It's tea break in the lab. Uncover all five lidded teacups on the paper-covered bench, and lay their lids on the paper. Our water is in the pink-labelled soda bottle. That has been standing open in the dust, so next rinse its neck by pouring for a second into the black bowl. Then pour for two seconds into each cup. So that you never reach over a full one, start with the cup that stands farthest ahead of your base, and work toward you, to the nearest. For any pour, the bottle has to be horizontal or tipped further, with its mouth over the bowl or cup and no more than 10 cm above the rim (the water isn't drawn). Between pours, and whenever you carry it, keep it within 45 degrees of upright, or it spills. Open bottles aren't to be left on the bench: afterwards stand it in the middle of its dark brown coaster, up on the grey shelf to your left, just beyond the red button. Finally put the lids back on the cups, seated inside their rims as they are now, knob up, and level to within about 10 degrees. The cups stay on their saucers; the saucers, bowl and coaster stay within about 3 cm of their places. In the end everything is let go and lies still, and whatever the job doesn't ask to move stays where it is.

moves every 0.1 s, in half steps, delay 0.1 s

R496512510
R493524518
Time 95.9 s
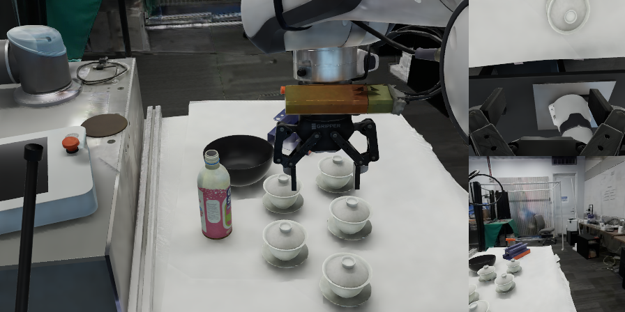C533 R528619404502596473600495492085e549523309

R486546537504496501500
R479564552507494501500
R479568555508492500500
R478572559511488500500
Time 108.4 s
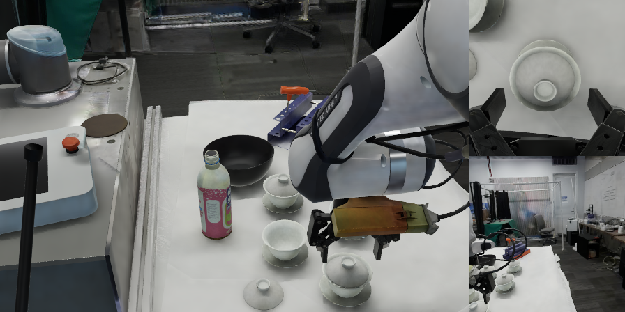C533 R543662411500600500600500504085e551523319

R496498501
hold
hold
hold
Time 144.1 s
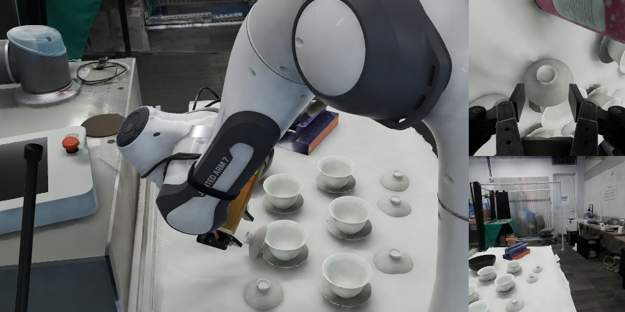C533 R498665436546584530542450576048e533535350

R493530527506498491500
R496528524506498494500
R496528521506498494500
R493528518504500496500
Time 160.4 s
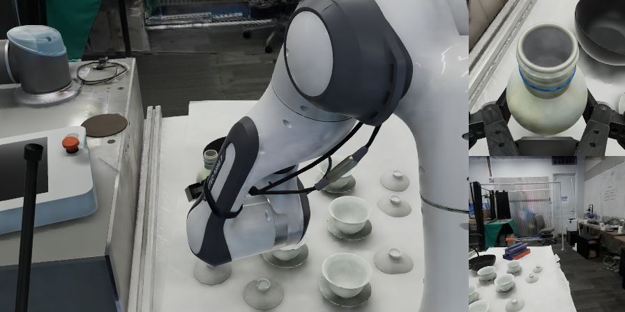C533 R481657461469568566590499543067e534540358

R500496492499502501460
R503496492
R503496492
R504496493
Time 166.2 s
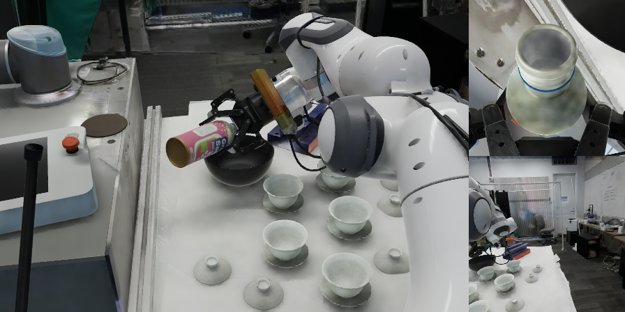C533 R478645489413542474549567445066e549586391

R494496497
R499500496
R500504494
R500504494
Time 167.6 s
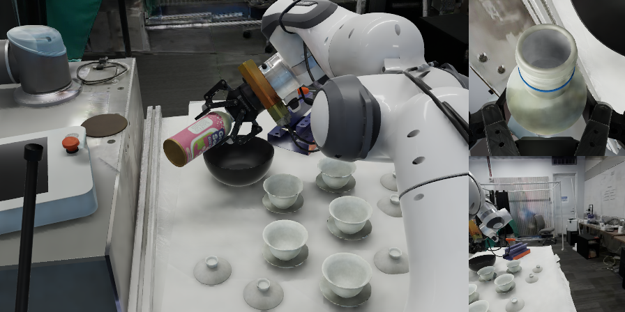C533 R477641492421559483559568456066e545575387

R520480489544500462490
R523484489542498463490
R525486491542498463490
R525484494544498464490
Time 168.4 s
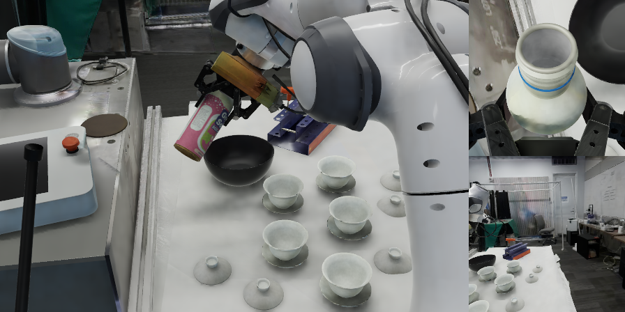C533 R481633496448584516583554483066e537551371

R557486497539496466490
R576490491535496470490
R593496477524498479490
R603500467514498486490
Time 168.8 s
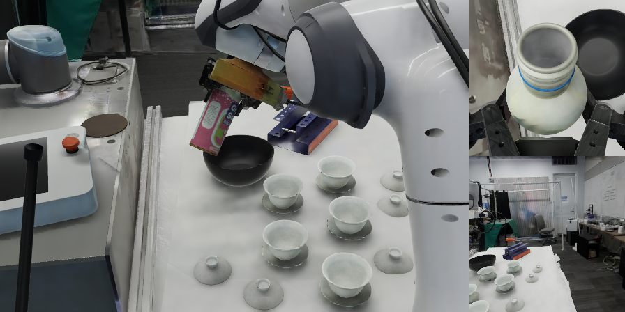C533 R488630499462587533590542491066e536545365

R605500460508498491490
R573500466506496494490
R569500467506496497490
R569502467504496499490
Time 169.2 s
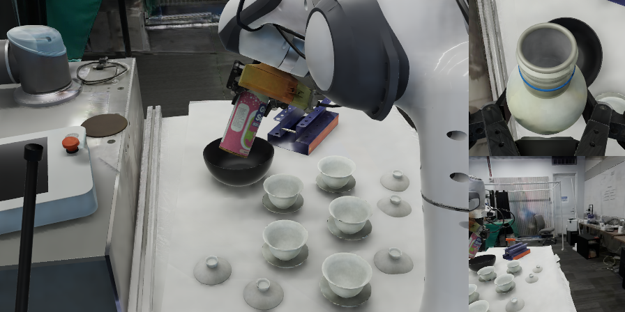C533 R503630495467587536592538492066e540540360

R579504466
R559502471
R562504471
R564506470
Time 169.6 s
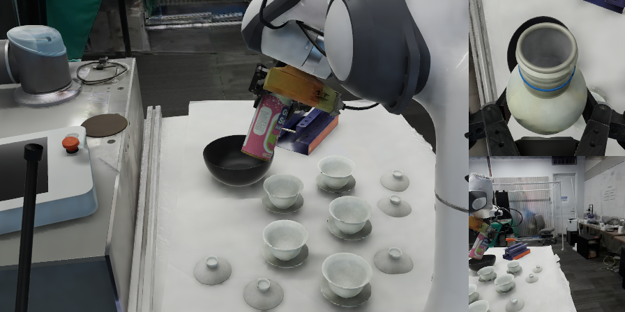C533 R515631492468588536593537491066e543537357

R573510469503498503490
R556508474
R561508473
R562508471
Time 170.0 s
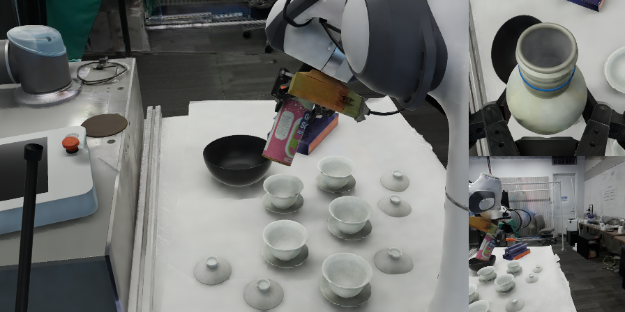C533 R526632489469588536592537490066e547535355

R566510470500496503490
R565512463493496510490
R558514459485496518490
R530516459476496527490
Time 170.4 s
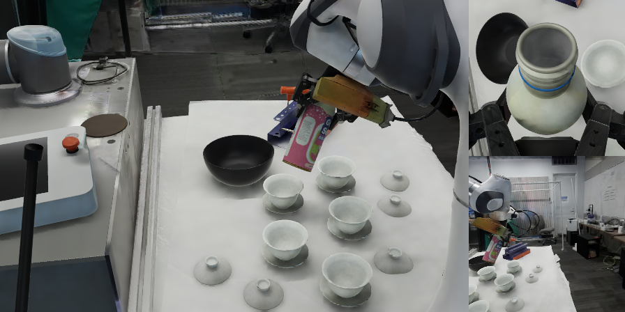C533 R537634485468588534592538488066e550534353

R506516463470496533490
R483516475466496537490
R472520489465496538490
R470528502463498540490
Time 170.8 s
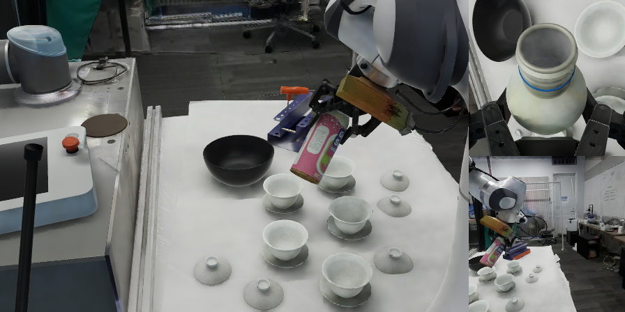C533 R540636476454587519585549481066e553535354

R472536509462498541490
R475538514462500541490
R476538518461500543490
R477534520461500543490
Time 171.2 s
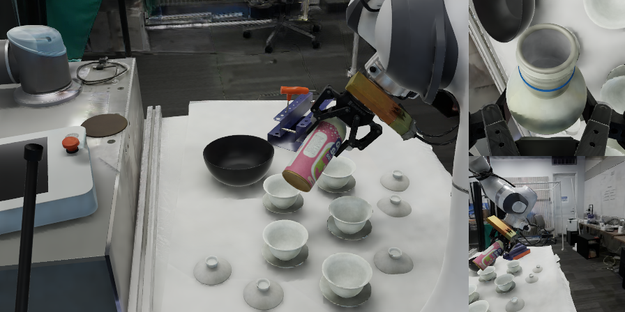C533 R537640472439579502575559470066e556541362

R479532524461500543490
R483524528473500533490
R485522530476500530490
R485516527476500530490
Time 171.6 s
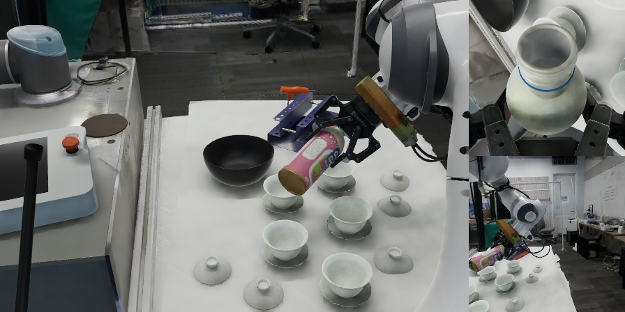C533 R536645471427567488565563458066e561551372

R483512523476500530490
R487514524475502531490
R490516527475502531490
R492516525473502533490
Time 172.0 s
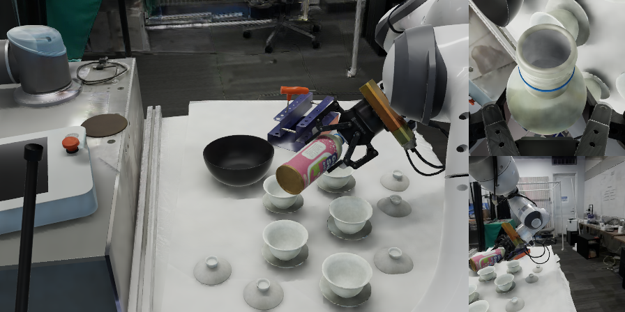C533 R535647471420557480558564450066e565559378

R493512527483502526490
R493506527490500518490
R492498525496500513490
R490490524499500510490
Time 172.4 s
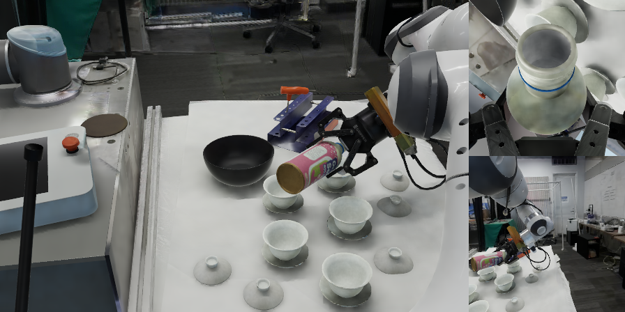C533 R535650471416548476553563443066e568568383

R490488521501502510490
R493492518501502510490
R494496514500502508490
R499500510499502507490
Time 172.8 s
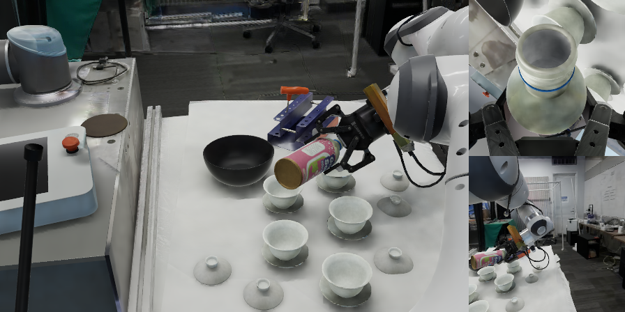C533 R534649473415546476551565443066e569570383

R500502506
hold
hold
hold
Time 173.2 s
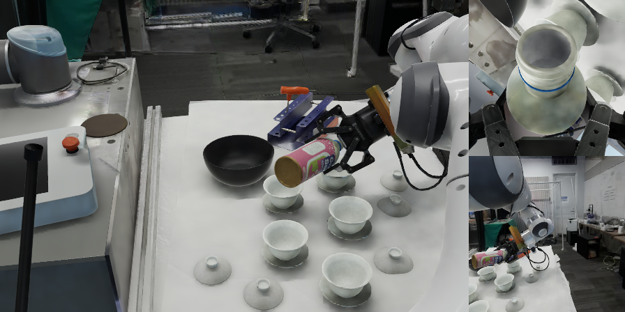C533 R534650474413544476549566443066e570573384

R499496499
hold
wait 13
R499502496
R499502496
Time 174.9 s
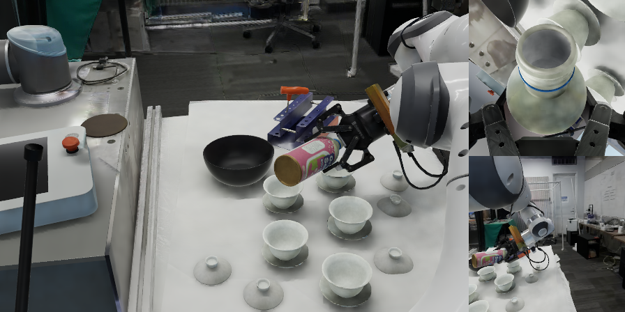C533 R534649475413544476549566443066e570572384

hold
hold
hold
hold
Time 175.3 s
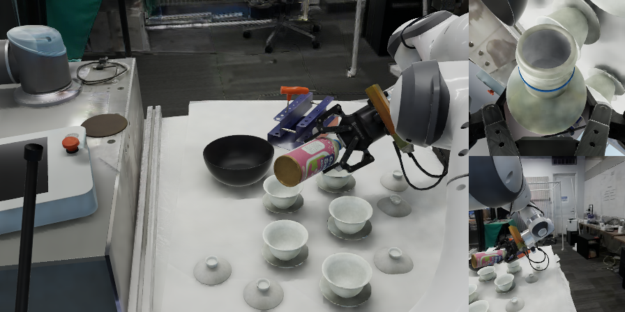C533 R534649474413543476549565442066e570572384

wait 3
R501494504514500489490
R501486504525498477490
R501476501537498469490
R501468496541498462490
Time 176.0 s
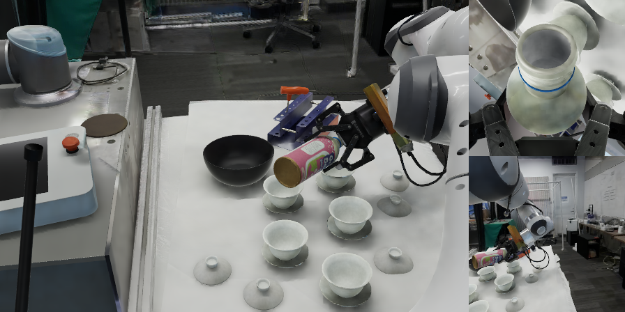C533 R534649476416550480552566446066e568568382

R503466492542498460490
R507468487542498460490
R510472487542496463490
R514476489542496463490
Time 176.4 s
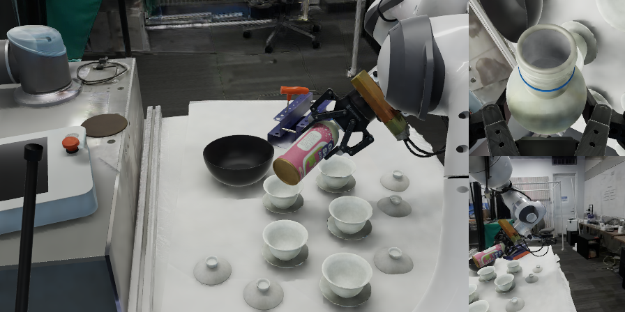C533 R534643478427568492565565460066e561553374

R516480493542496463490
R517480497542496460490
R517478500542496460490
R518476504542496460490
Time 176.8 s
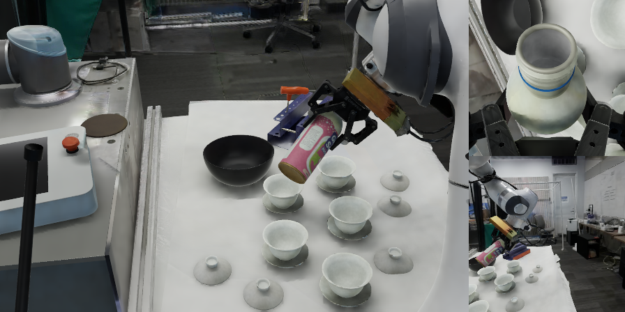C533 R537639480441580509576559473066e556542364

R517474506541496462490
R517476508541494462490
R497480497538488465490
R477484486535484467490
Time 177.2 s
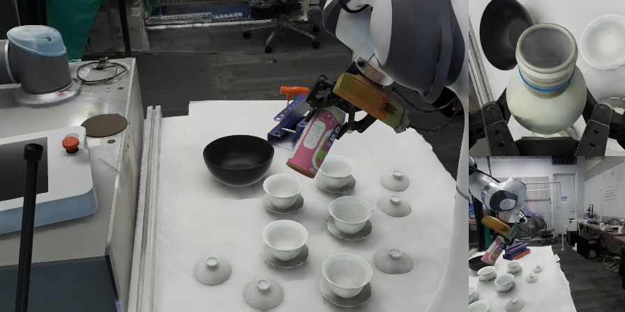C533 R539636482457586526586548484066e553535355

R450490468524478476490
R431492454515476484490
R431492456510476490490
R429492455507476493490
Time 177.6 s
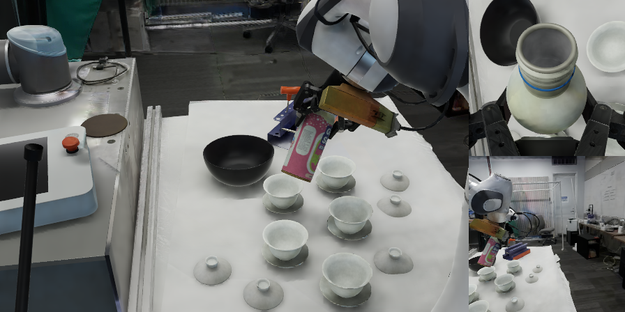C533 R532635477463587533592540496066e550532348

R426494455506476494490
R422496454504474496490
R442496468504480496490
R442498465496482501490
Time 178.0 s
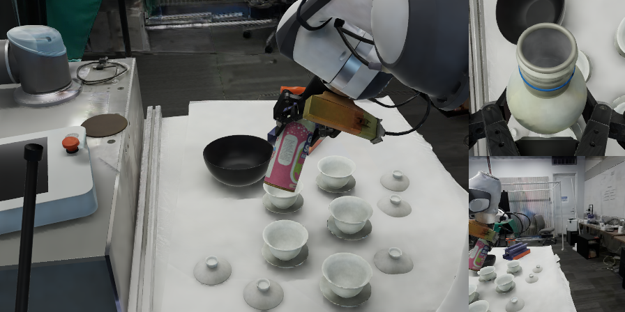C533 R522635470461587529592540505066e549529344

R439502459486482506490
R448502465484484507490
R455506469475486511490
R463508475466490517490
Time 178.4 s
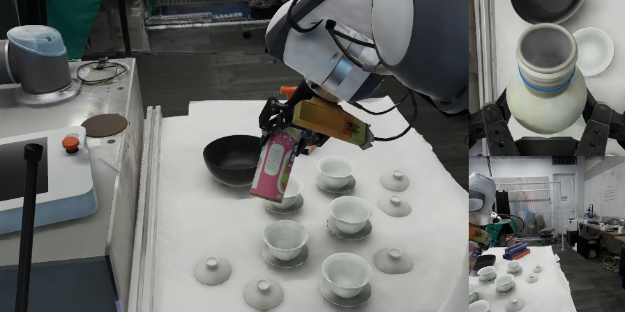C533 R514636462457588521590543509066e549529342

R469512483459494521490
R477518497453498524490
R480526509452500526490
R480532514451500527490
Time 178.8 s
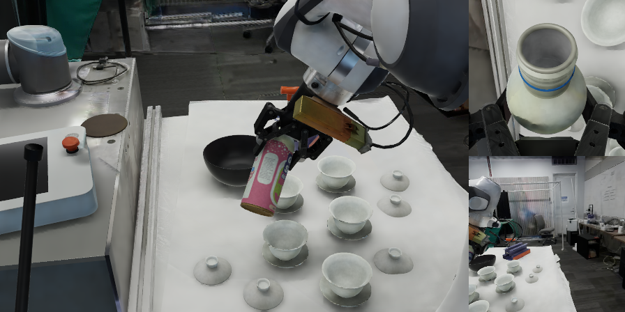C533 R511638454448585501585552502066e549530345

R480536520451500527490
R480536523451500527490
R480534526449500528490
R482534527449498528490
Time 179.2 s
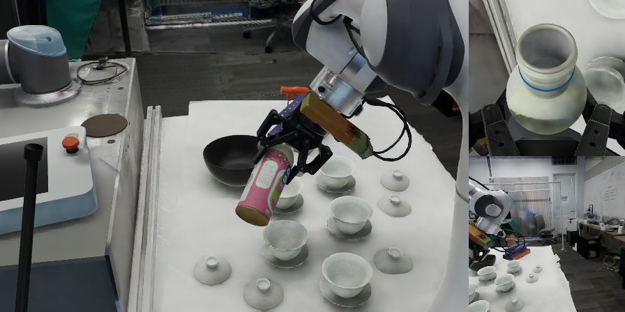C533 R509642450438576481579560487066e551536356

R485524530463498520490
R486522534466500520490
R483516531468500519490
R483512528468500521490
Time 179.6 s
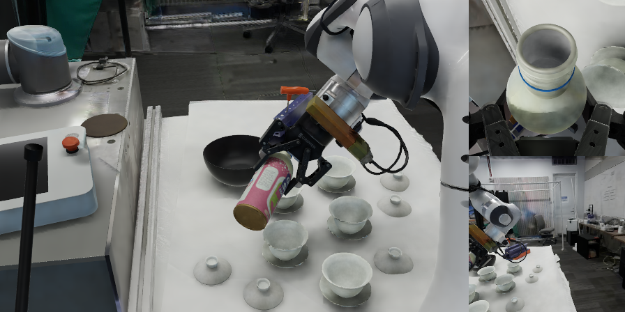C533 R509647450432565467573563475066e552545367

R487514530468500521490
R490516530468500521490
R490518530468500521490
R490514530473500518490
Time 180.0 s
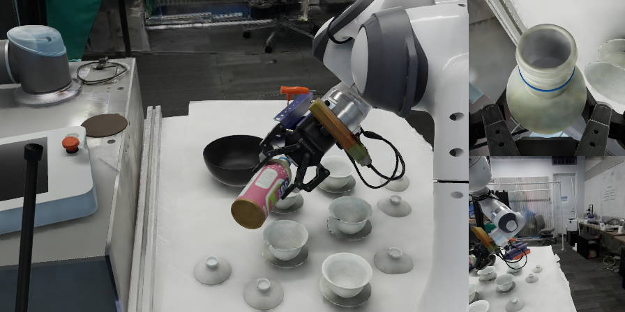C533 R508649450427554458568564465066e554552374

R490508530483500514490
R492502528490500510490
R492494525493500507490
R492490523496500507490
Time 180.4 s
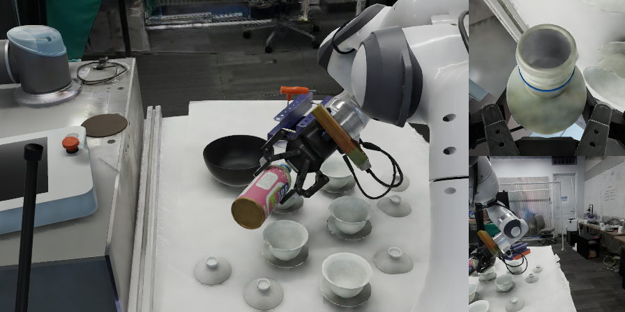C533 R508651451425548454566564460066e556559379

R492490523496500507490
R496494521497500506490
R499498521
R500498517
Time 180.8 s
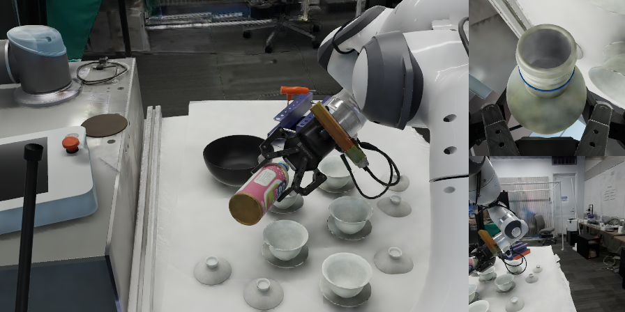C533 R507651452424545453564564458066e556561380

R500496511
R499494504
R497494500
R500496497
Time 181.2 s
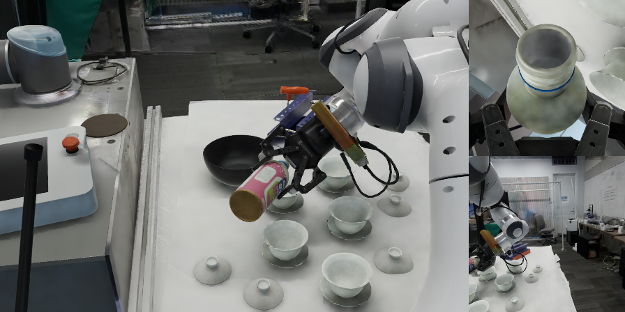C533 R507650454424545453564565458066e557563382

R500500494
R500500494
R500500494
R500500494
R500500494
R500500494
R500500494
R500500494
R501500496
R501500496
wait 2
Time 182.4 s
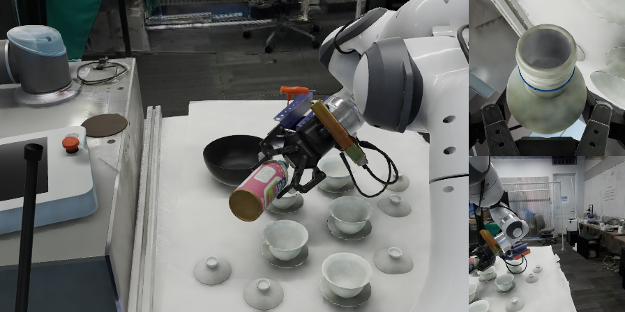C533 R507650454424545453564565458066e557563382

hold
hold
hold
R501504501
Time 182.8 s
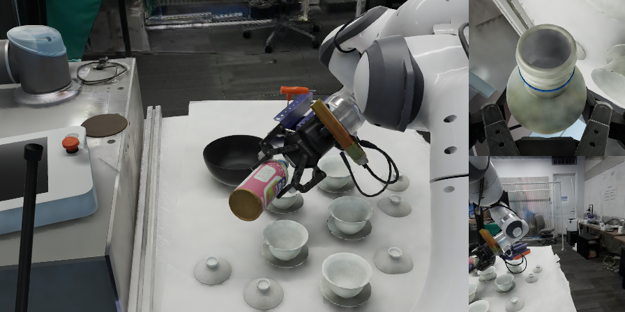C533 R507650453424545453564565458066e557562381

R501504501
R500496503516500493490
R500486503530500487490
R500476500541498481490
R503466494547496476490
R506462491549496476490
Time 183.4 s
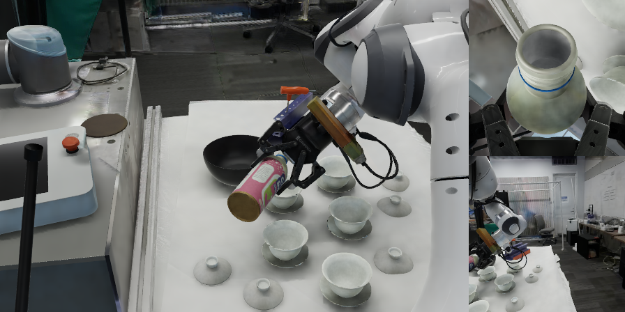C533 R507649456426555461567566466066e555556377

R510464490549496476490
R513468490549498476490
R516472493549498476490
R516474496548496474490
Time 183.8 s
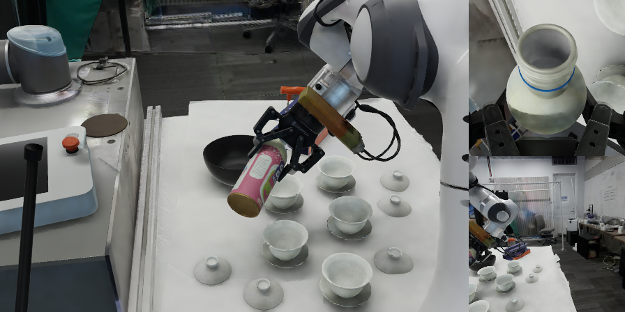C533 R507643458434571477575564482066e551543365

R516474499548496474490
R516472504548496474490
R517472508549496476490
R520474511549496473490
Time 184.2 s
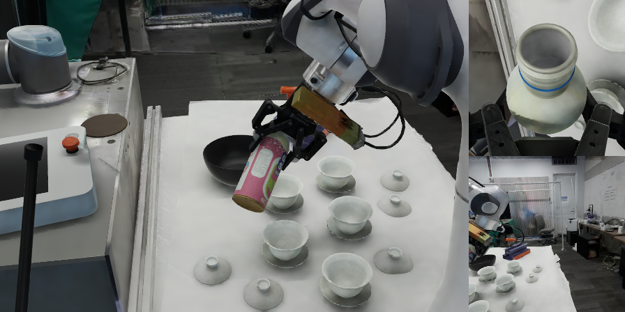C533 R509639460443582496582556496066e549535354

R521476513549494473490
R531478506545494474490
R540482497544496476490
R558486479532498481490
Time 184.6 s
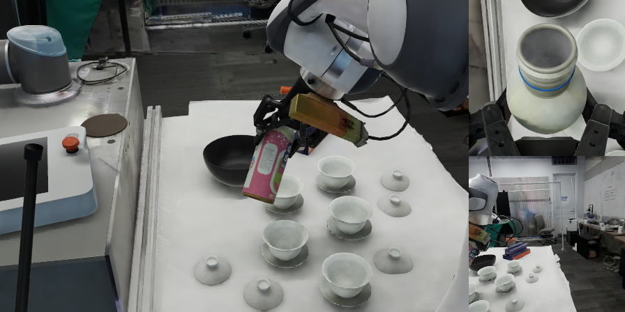C533 R512635463454587517589545508066e549529344

R572490462523498486490
R563490459513498490490
R571490454508498494490
R575490453506498494490
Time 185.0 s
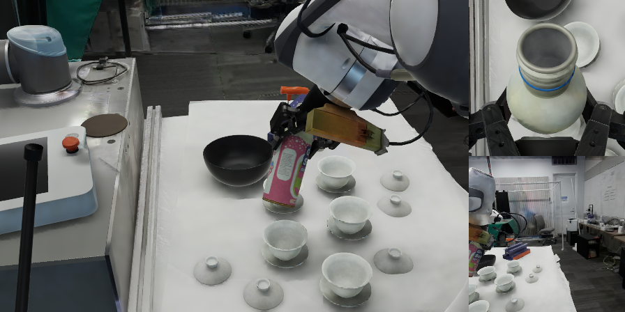C533 R522635458460588527592538511066e551526335

R579492452504498496490
R579494449503500497490
R578496445500500500490
R566496447497498500490
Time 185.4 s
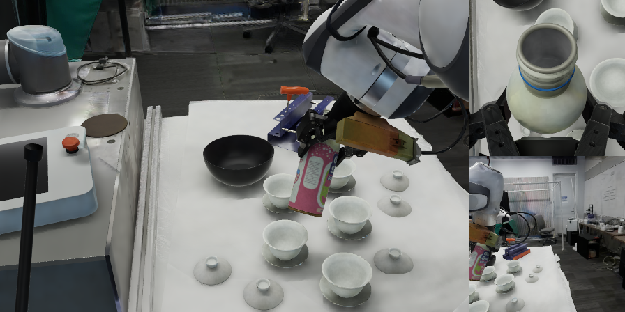C533 R534635451462588529592537509066e553524328

R552498445484496507490
R541500445476496513490
R522504455466496517490
R508510466460496520490
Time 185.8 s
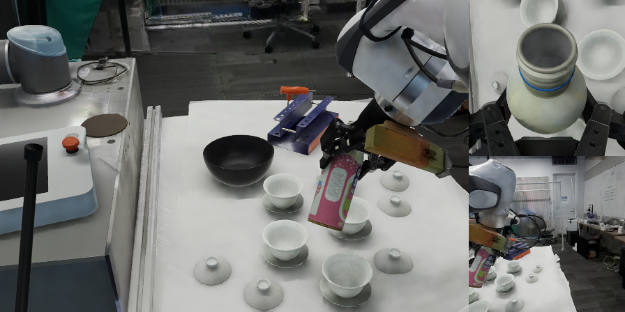C533 R541636441458588522590542505066e555524323

R497514480456496521490
R494522494452496523490
R496530504451496521490
R500536511448496521490
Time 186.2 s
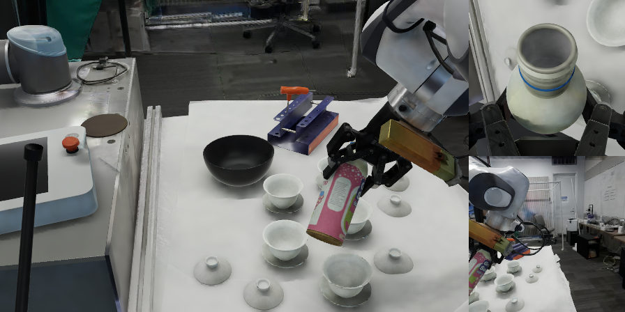C533 R540637433446584504584554496066e556524327

R500540514448496521490
R500538517449496523490
R500538520448498524490
R500536523449498526490
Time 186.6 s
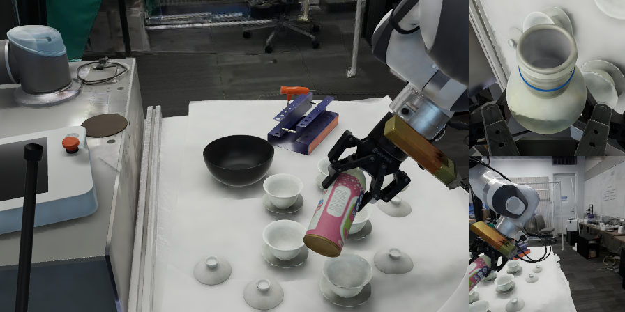C533 R539642429437576483578560483066e557528340

R500526528463498520490
R500524531466500520490
R499518530468500519490
R499514527466500520490
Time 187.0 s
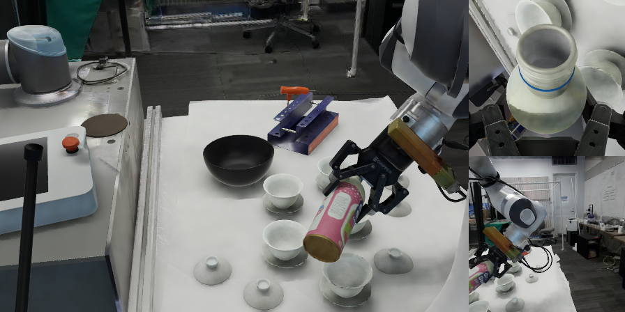C533 R539647428431566470572563471066e559535354

R500516528466500520490
R500518528466500520490
R502520530466500520490
R500516528475498517490
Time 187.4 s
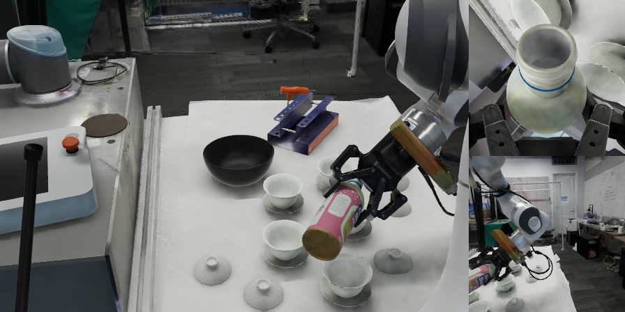C533 R539648428426555461567563461066e561541362

R500512528482498513490
R499504527489498509490
R497496525493500507490
R497492523494500506490
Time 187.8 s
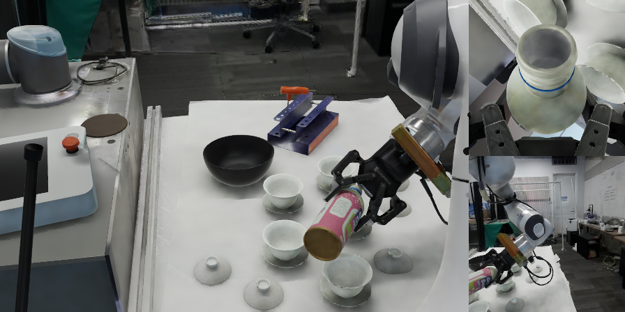C533 R539651429425549457565562457066e563547368

R497492520496500507490
R500496520497500506490
R501502516
R501502513
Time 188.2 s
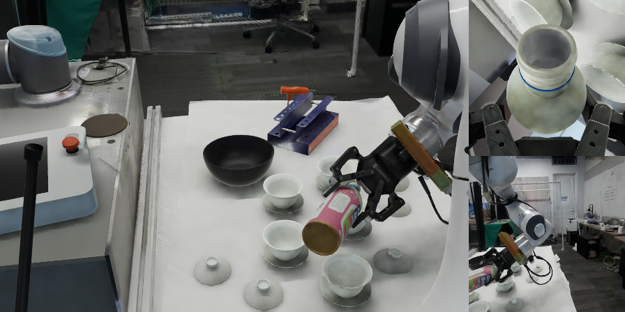C533 R539650431423547456564563456066e564548369

R500502506
hold
hold
R499496499
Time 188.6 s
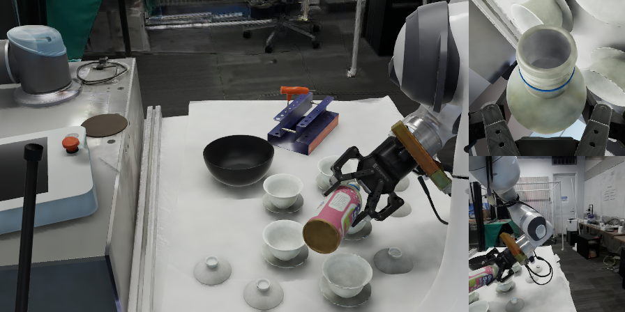C533 R539651432423546456563563455066e564550371

R500496497
R500496497
R500498497
R500498497
R500498497
R500498497
R500498497
R500498497
R500498497
R499498496
R499498496
R499500496
R499502496
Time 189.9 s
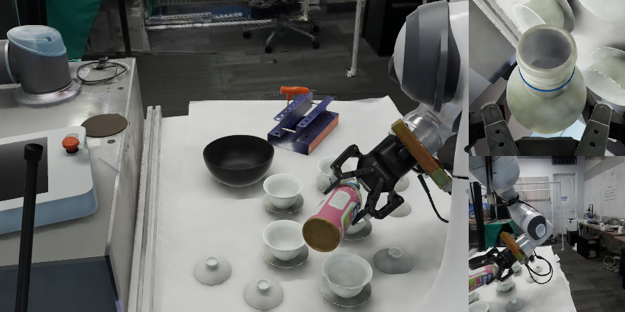C533 R539650432423546456564563456066e564549370

R499502496
R499502496
hold
hold
hold
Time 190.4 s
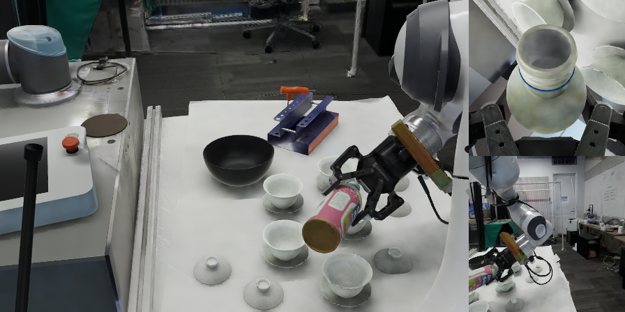C533 R539650432423546456563563455066e564549370

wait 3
R501504501
R501504501
R503496503514500491490
R503486503527500484490
R503474500540498480490
R503464494545498477490
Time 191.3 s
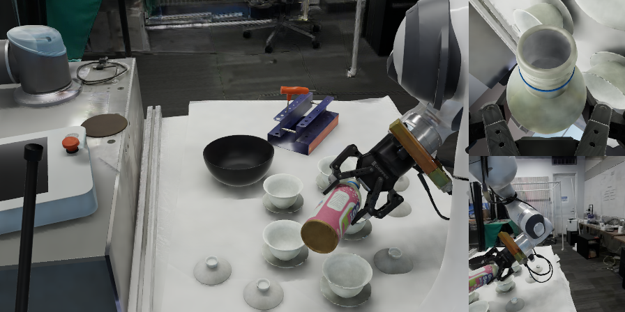C533 R539650434424552460565563459066e563546367

R504460490548496474490
R507462487549496473490
R508466489549496473490
R511470491548496474490
